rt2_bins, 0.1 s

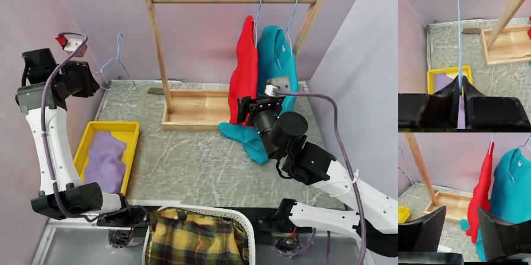R 245 -133 425, 97 23 7, 23 -97 0, 60. L 330 359 391, 88 -10 -47, -12 -99 0, 3. Camera -185 -11 884, 56 4 -83, 3 -100 -2

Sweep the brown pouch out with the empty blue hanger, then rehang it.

0 128 128 128 128 128 128 73 138 127 124 130 128 126 255
